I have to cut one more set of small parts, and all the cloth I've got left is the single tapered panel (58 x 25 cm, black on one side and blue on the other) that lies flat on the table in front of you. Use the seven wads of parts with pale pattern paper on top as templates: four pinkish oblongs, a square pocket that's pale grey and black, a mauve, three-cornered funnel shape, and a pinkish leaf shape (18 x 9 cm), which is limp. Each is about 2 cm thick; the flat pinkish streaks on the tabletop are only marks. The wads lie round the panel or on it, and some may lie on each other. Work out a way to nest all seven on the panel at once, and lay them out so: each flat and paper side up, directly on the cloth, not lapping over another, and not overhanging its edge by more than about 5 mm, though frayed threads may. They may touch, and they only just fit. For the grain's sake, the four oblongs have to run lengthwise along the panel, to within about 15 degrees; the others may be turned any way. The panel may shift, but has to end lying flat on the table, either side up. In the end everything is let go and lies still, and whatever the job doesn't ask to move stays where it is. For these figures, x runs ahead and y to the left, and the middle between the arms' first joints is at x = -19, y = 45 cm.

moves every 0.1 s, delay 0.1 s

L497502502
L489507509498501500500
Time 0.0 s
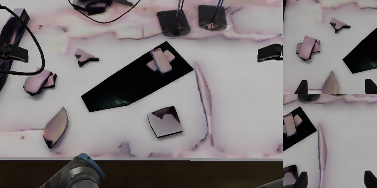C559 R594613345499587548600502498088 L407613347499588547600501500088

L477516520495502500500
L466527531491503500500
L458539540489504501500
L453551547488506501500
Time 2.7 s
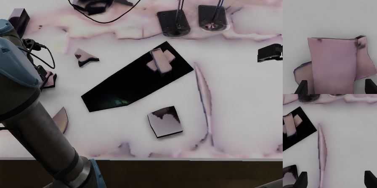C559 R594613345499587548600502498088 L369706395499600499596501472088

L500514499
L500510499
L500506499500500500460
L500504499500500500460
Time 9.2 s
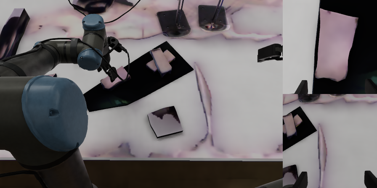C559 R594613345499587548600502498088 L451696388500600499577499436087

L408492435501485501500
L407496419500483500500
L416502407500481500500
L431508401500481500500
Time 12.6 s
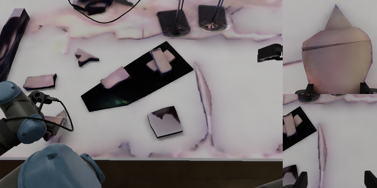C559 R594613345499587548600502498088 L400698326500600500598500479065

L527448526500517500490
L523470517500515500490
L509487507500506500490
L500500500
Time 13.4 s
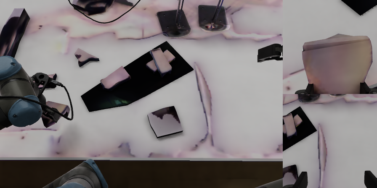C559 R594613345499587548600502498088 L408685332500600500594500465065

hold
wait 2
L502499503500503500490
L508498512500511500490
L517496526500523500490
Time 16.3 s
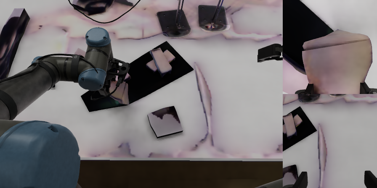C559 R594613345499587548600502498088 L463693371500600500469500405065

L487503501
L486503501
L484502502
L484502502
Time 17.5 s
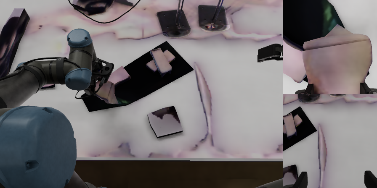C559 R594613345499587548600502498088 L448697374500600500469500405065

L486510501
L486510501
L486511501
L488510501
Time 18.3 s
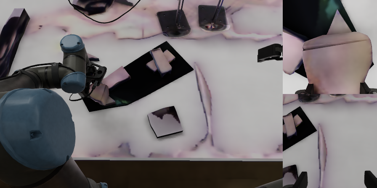C559 R594613345499587548600502498088 L440705375500600500469500405065

L493516500
L493515500
L493515500
L494513500
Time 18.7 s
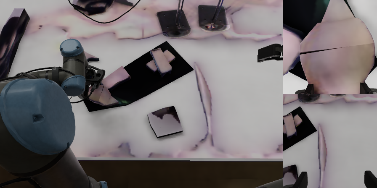C559 R594613345499587548600502498088 L437710375500600500469500405065

L495514500
L495514500
L497511499500500500514
L498505499500500500509
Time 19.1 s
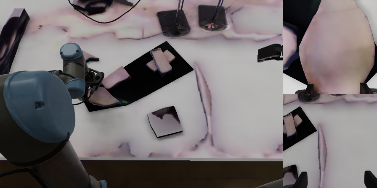C559 R594613345499587548600502498088 L436715376500600500469500405065

L500501499500500500509
L500499499
L500482499
L500465499
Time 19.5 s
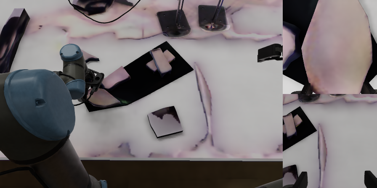C559 R594613345499587548600502498088 L436714375500600500469500405074

L487455485503507497514
L474460469506515494514
L464463456508520492513
L465464457508520493500
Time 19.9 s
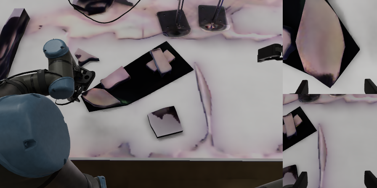C559 R594613345499587548600502498088 L426697365508599506453509412087

L466463456508519493500
L466463456508520492500
L479477472505512495500
L491491489502505498500
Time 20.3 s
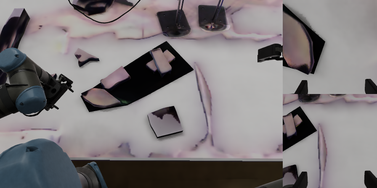C559 R594613345499587548600502498088 L416686352518598511438520425087

hold
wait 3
R498500503
R493501512498499500500
R484503526496497499500
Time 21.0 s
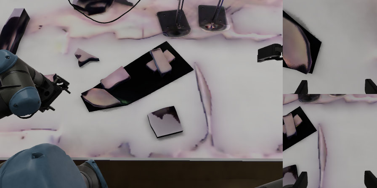C559 R594613346499588548600502498088 L416686352518598511438520424087

R475506541494495498500
R466512553493494498500
R459519563492493498500
R451529570490492498500
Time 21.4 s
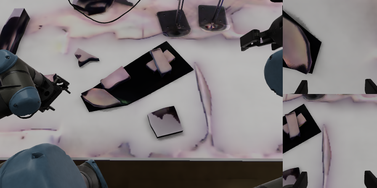C559 R583617364498592540600500504088 L416686352518598511438520424087

R445539576489491497500
R439552578489491497500
R436563577489490497500
R434575573488490497500
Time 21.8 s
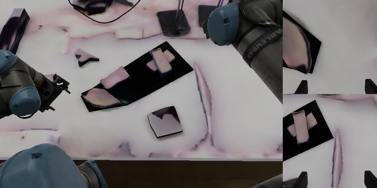C559 R560638396497597524598498518088 L416686352518598511438520424087

R435583567488491496500
R437590558489492496500
R441592549490492497500
R448590539490492498500
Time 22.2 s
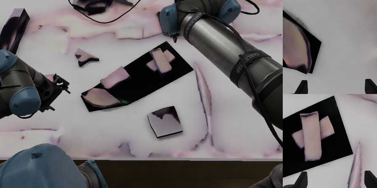C559 R541667416499599512596497527088 L416686352518598511438520424087

R456583530491493498500
R464572521493495498500
R474556513495496498500
R484535507497498499500
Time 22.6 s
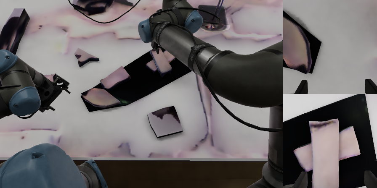C559 R527694425501600502594498534088 L416686352518598511438520424087

R493516503
R497504501
hold
hold
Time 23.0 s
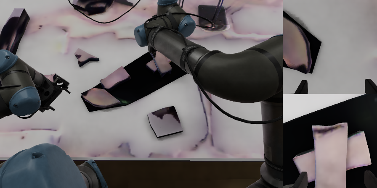C559 R526698426501600501594498535088 L416686352518598511438520424087

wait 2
R499506500500500501500
R499512500501500503500
R499517500501501504500
R501515500500501503500
R501514500
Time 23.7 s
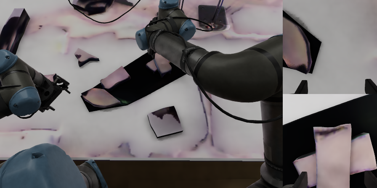C559 R525702426497600502594502534088 L416686352518598511438520424087

R501516499
R501516499
R501514499
R501511500
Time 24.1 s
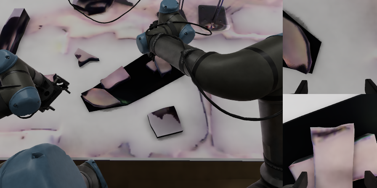C559 R525707426497600502594502534088 L416686352518598511438520424087

R501507500500500500460
R501504499500500500460
R501501499500500500460
R501500499500500500460
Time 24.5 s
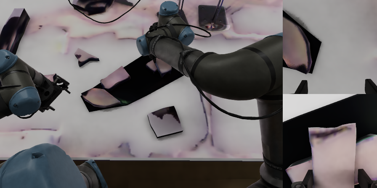C559 R525709426497600502594502534057 L416686352518598511438520424087

R501499500500500500460
R501498500500500500460
R501485500500500500460
R501472500500500500460
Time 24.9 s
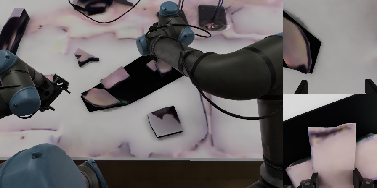C559 R525708426497600501594502534054 L416686352518598511438520424087

R489458487500492500490
R479455474500483500490
R481469477500485500490
R492487491500494500490
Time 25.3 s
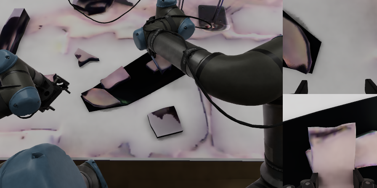C559 R519693420497600501588502548054 L416686352518598511438520424087

R500500500
hold
hold
hold
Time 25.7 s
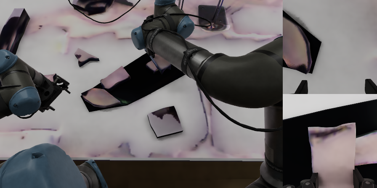C559 R519693420497600501588502548054 L416686352518598511438520424087

R498501499500498500490
R495503495501494499490
R489504490501487499490
R483506485501481499490
R478505481500475500490
R475507477501471499490
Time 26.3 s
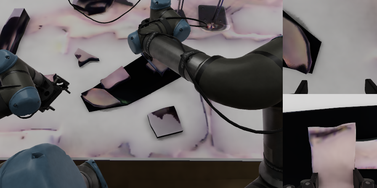C559 R513696414498600501572501569054 L416686352518598511438520424087

R473507473501467499490
R472508470501465499490
R472509468500463499490
R472509467500462499490
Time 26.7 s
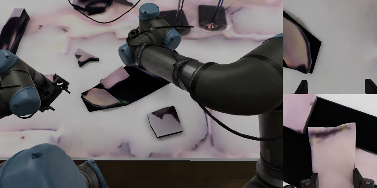C559 R502700404499600500535500594054 L416686352518598511438520424087

R473509467500462499490
R475508467501463499490
R478508468501465499490
R481507470500468499490
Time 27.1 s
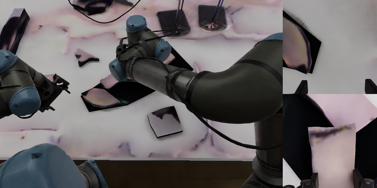C559 R494703393500600501494499600054 L416686352518598511438520424087

R484506474500471498490
R487504479500476499490
R491503484500482499490
R495501490500490500490
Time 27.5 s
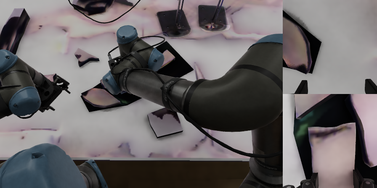C559 R489705385501600500463500593054 L416686352518598511438520424087

R497500495500496500490
hold
hold
hold
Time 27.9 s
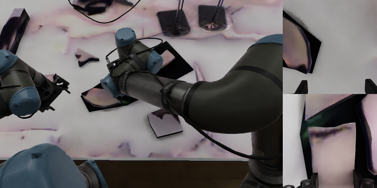C559 R488706384501600500460500592054 L416686352518598511438520424087

hold
R499505500
R498511499
R498512499
R499514498
R500515499
R501515499
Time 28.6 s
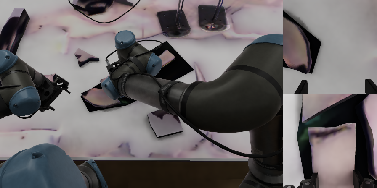C559 R487711384501600500460500592054 L416686352518598511438520424087

R501512499
R501510499
R501508499500500500514
R501506499500500500509
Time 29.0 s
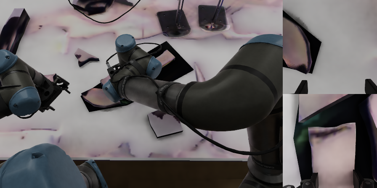C559 R487713384501600501460500592054 L416686352518598511438520424087

R501502499500500500509
hold
R501483500
R501466500
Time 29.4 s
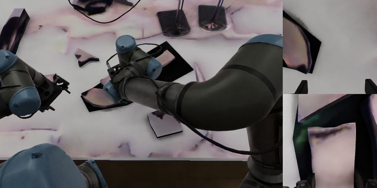C559 R488713384501600500460500592063 L416686352518598511438520424087

R511452513500491500525
R522453525500483500525
R520471522500486500524
R509487510500494500512
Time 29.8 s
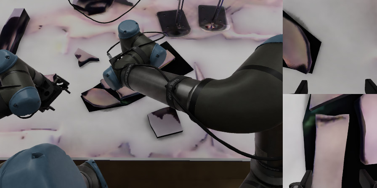C559 R493696390501600500447500585087 L416686352518598511438520424087

hold
hold
hold
hold
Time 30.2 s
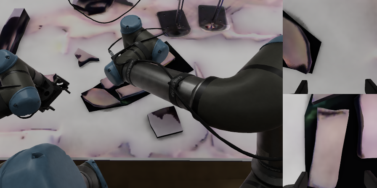C559 R493696390501600500446500584087 L416686352518598511438520424087

R504501506
R513503520500497500500
R527506540500493500500
R541509556499489500500
R552511564499487501500
